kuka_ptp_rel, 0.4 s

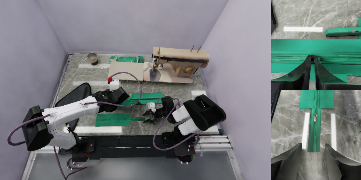R joints 19 86 3 38 -63 -39, 141 -110 22, 2 95 -32, 100 -3 -2, 48. L joints -60 84 61 -45 -42 -45, 230 86 144, 72 7 -69, -4 -99 -14, 10. Camera -134 -8 861, 51 -7 -86, -9 -100 2

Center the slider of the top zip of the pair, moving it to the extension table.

R: GRIP(47.7)
L: PTP_REL {A1 5.06, A2 9.13, A3 9.28, A4 3.94, A5 3.62, A6 6.60}
L: GRIP(0.0)
